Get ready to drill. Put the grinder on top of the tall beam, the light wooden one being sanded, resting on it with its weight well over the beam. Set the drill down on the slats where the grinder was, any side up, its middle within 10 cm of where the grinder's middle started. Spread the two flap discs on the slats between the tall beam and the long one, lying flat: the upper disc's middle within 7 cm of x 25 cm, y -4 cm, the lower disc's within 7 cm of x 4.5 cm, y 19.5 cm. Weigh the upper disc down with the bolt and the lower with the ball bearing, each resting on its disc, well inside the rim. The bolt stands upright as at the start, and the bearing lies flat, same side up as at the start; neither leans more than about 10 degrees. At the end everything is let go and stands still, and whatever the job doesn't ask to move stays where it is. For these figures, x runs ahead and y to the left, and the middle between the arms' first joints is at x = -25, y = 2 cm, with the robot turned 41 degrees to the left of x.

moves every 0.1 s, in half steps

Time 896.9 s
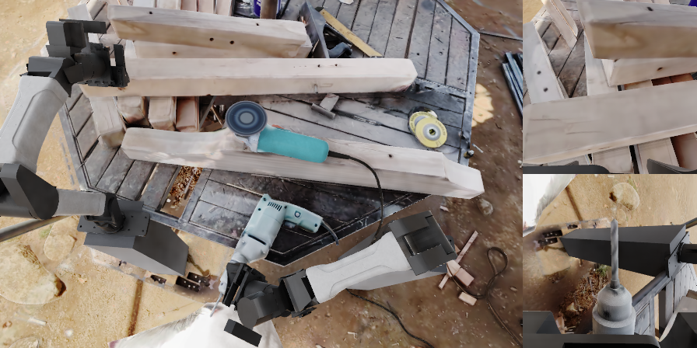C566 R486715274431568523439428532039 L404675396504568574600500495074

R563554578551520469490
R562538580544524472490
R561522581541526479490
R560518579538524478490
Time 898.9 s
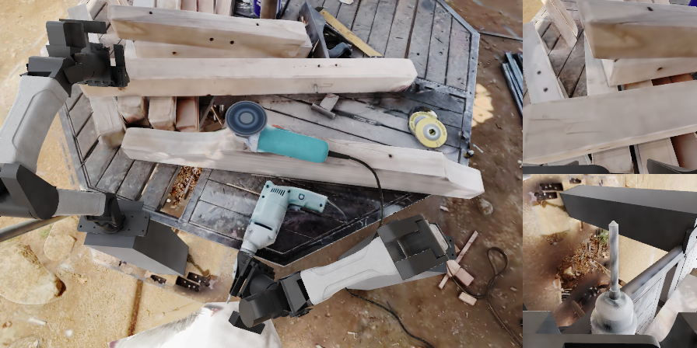C566 R493720283442568544433429521039 L404675396504568574600500495074

R503502496
R502502495
R502502495
R500502496
R500502496
R501502497
R501502497
R501502497
R501502497
R501502497497500499519
R501502497497500499519
R501502497497500499519
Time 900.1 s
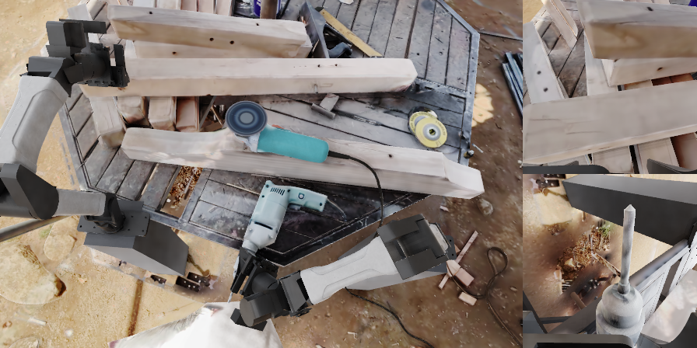C566 R496720287447569549429432519058 L404675396504568574600500495074

R486504482489496506500
R472502465482492514500
R471504461481492515500
R471504461481492515500
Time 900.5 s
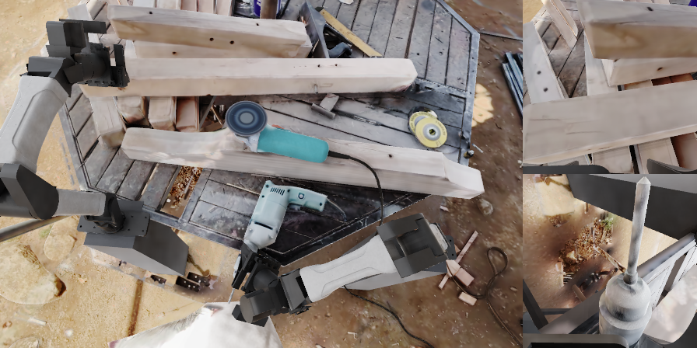C566 R497721288448569551428433518059 L404675396504568574600500495074

R487482455482494514500
R504460448485494515500
R528428442487496514500
R550396440489498513500
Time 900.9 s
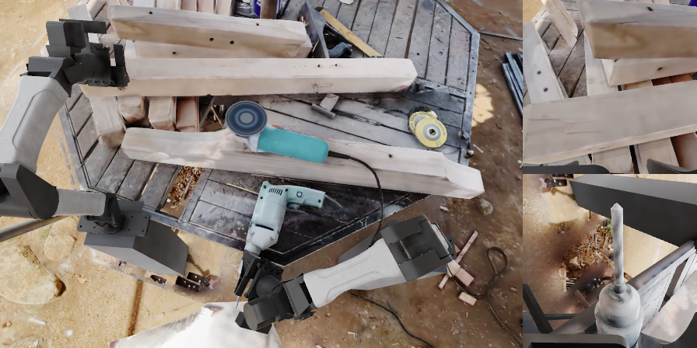C566 R498721284447570548428433519059 L404675396504568574600500495074

R558364477480508513500
R561350518471518513500
R563352560464526510500
R563358582461530507500
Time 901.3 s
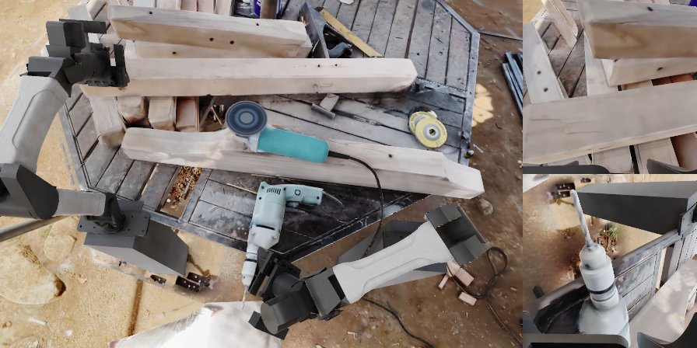C566 R509701284448575542431435531059 L404675396504568574600500495074

R566366587460530505500
R567370580458530506500
R567388567464528510500
R564404557470526511500
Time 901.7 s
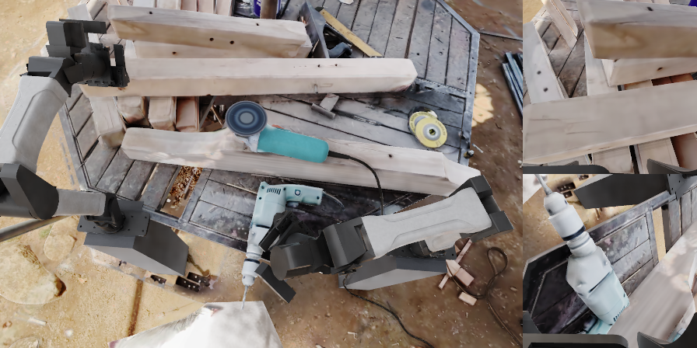C566 R517687297454581537437441551059 L404675396504568574600500495074

R563420551474524511500
R544438533481518510500
R543438539483520516500
R547436543485522519500
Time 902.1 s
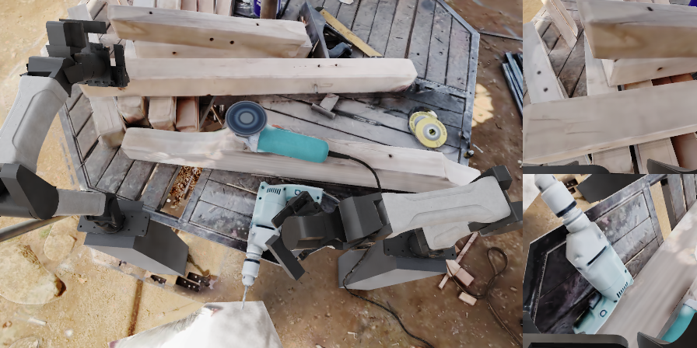C566 R526681305459585534444447564059 L404675396504568574600500495074

R557432556484528522500
R547440546489524522500
R551452546491524521500
R555464545491526518500
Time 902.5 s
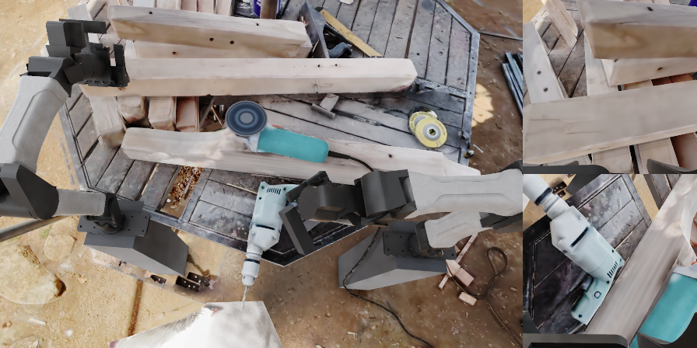C566 R534675314458584535456447573059 L404675396504568574600500495074

R567470560491532518500
R551470546495524516500
R550470544496524518500
R550472544494526519500
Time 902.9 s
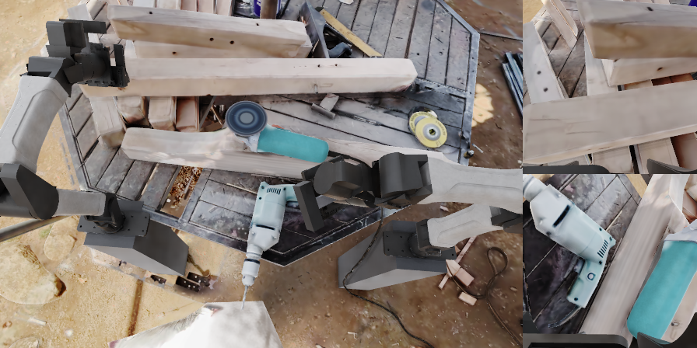C566 R542674322461583538468448579059 L404675396504568574600500495074

R564474557494532519500
R569468563495534521500
R570468560496532522500
R566470558496532522500
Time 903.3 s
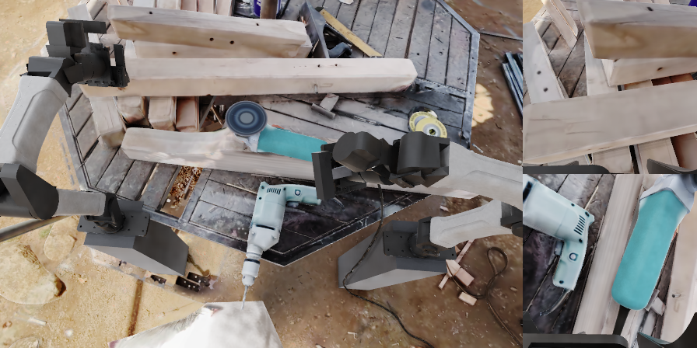C566 R553672333464583543486449585059 L404675396504568574600500495074

R566472558496532522500
R563474560496532522500
R560474559498530522500
R558476560498528522500
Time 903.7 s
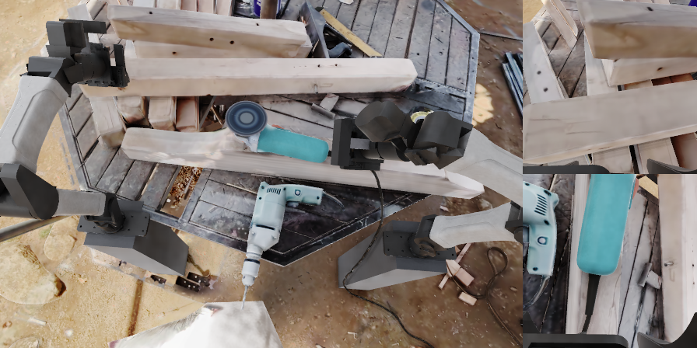C566 R565671344468582547507452588059 L404675396504568574600500495074

R554476560499528523500
R549476560500526522500
R543476565503524523500
R539476570504524525500
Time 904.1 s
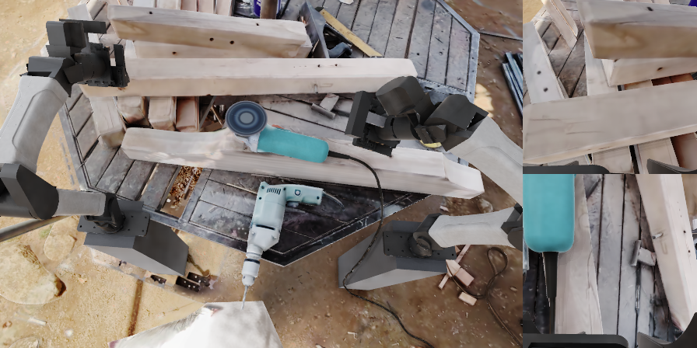C566 R576671353473583548527458587059 L404675396504568574600500495074

R533474575507522526500
R528476583509522527500
R521476591509522527500
R517474593511522526500
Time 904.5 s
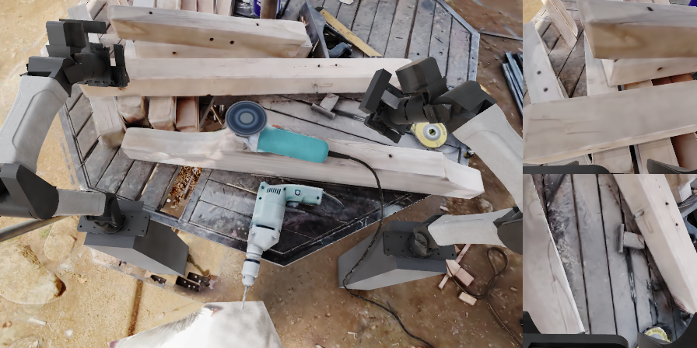C566 R585674362476584548544466583059 L404675396504568574600500495074

R515470598514524527500
R515466603518526529500
R515462603519526528500
R515466607519528528500
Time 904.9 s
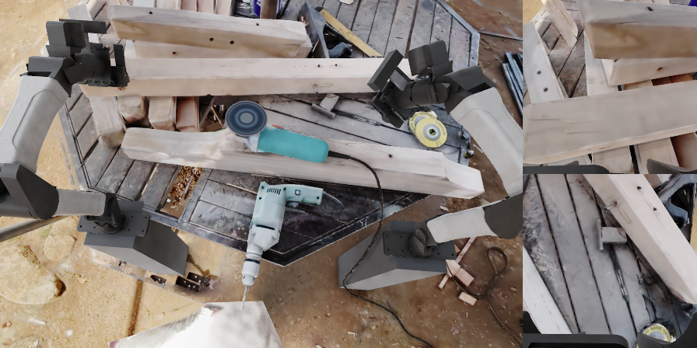C566 R591677374477584549558472576059 L404675396504568574600500495074

R515468610519528528500
R514470608519528528500
R517470611519530528500
R518470612519532528500
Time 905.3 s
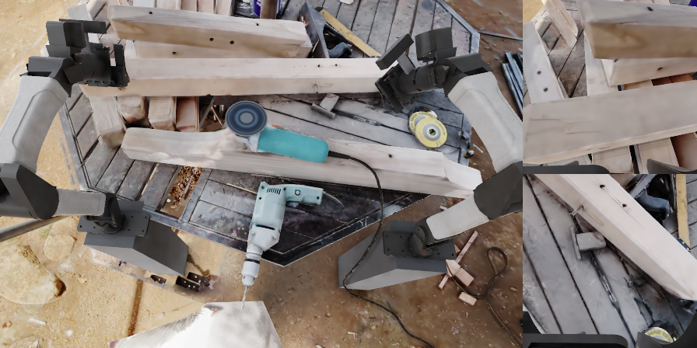C566 R596680386477583550572479567059 L404675396504568574600500495074

R518468612520532526500
R521470613520532526500
R523472612517532525500
R525472611517532525500
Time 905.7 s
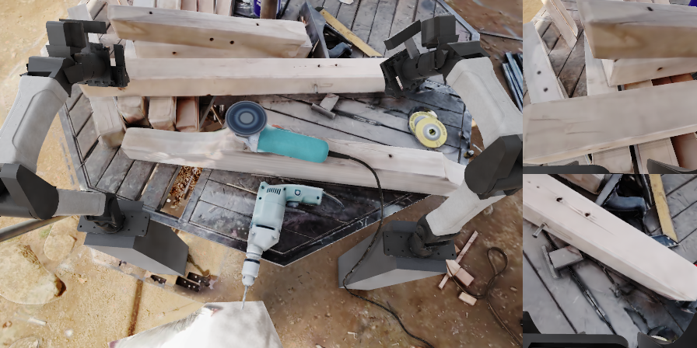C566 R601683398478582553583487554059 L404675396504568574600500495074

R525474613518532522500
R525478613520532521500
R526480615519534519500
R519474592519526515500
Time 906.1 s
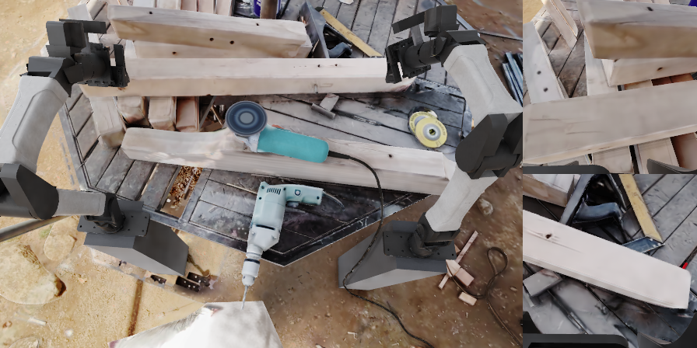C566 R604686409480581555590494542059 L404675396504568574600500495074

R520476594520526512500
R523480596520526512500
R529486611521530509500
R529486593520526508500
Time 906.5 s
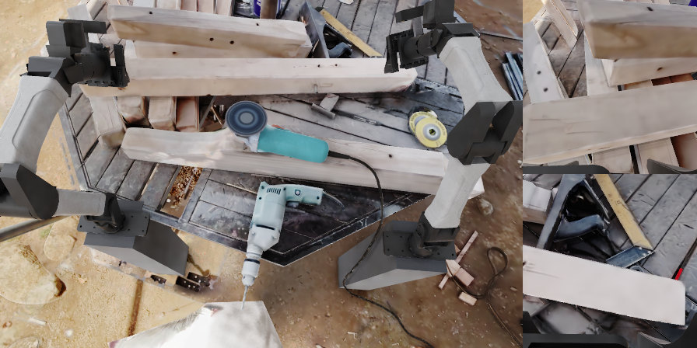C566 R606689420481580557595499532059 L404675396504568574600500495074

R529492591518528504500
R528488587520526503500
R529484593521526500500
R531488581518524500500
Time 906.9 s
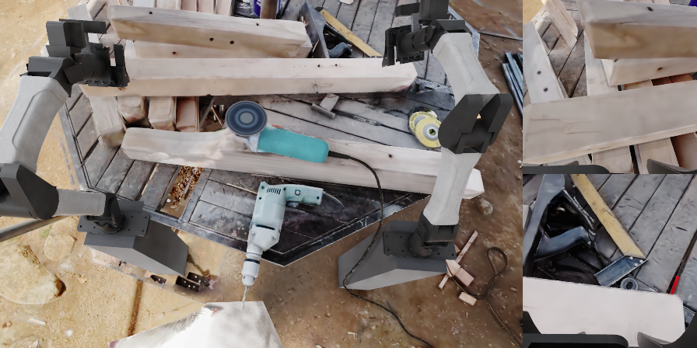C566 R608695431485579560597502522059 L404675396504568574600500495074

R531484567517522498500
R529482555515520499500
R527480547515518499500
R525480543514516497500
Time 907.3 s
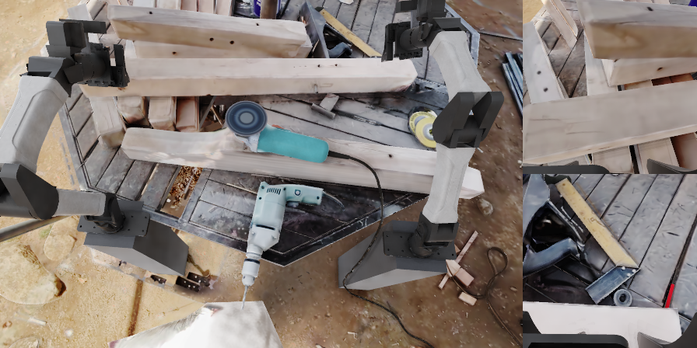C566 R610696437488578562599502517059 L404675396504568574600500495074

R526484541512514498500
R524484542512514496500
R524484537512514496500
R526486532510514497500
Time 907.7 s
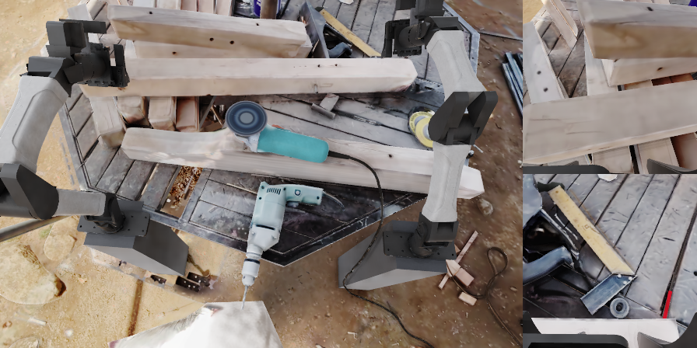C566 R610697441490576564599502514059 L404675396504568574600500495074

R523486526508512498500
R521482523508510498500
R522482516507510496500
R522482511507510496500
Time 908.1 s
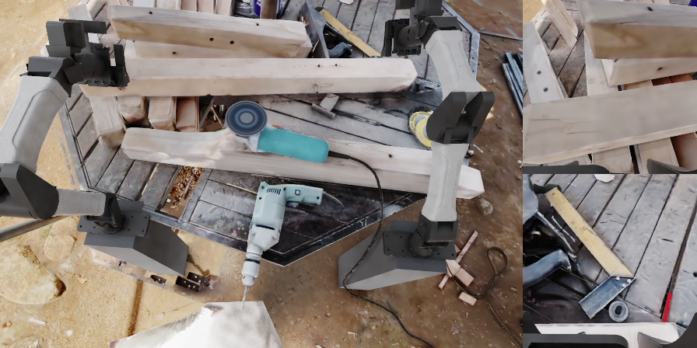C566 R611698442491576564599502512059 L404675396504568574600500495074

R520480512507508496500
R520480512507508496500
R517480511508506498500
R512486510506506499500
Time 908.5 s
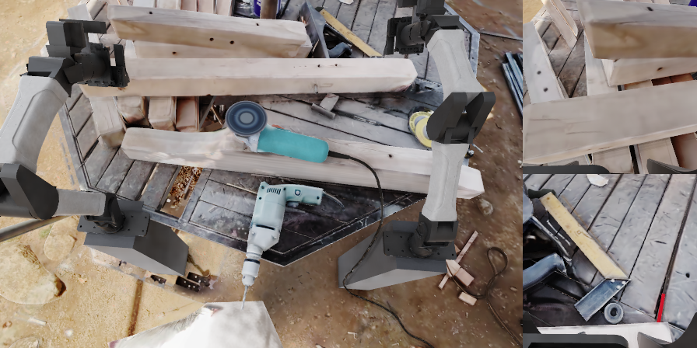C566 R613697443493575565600500509059 L404675396504568574600500495074

R506492508
R499492507
R497492506
R497494506
R497494506
R497494506
R497494506
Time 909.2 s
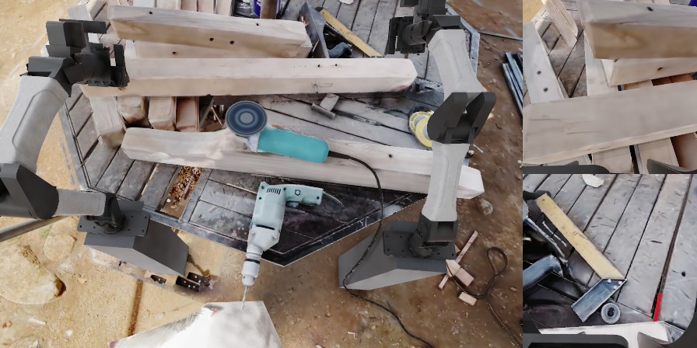C566 R614696443495575566600500508059 L404675396504568574600500495074

R496494505
R496494505
R496496502
R496498500
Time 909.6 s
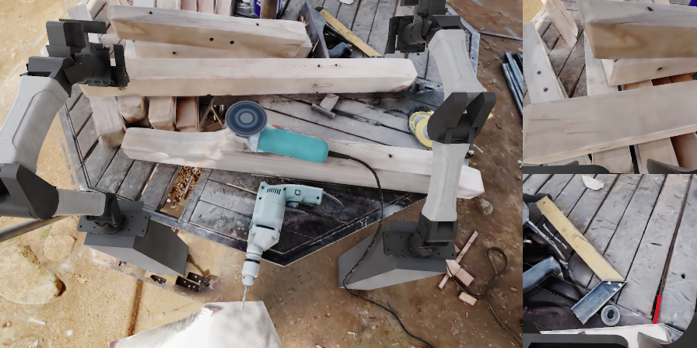C566 R614696444495574567600500508059 L404675396504568574600500495074

hold
hold
hold
R500520513503498501460
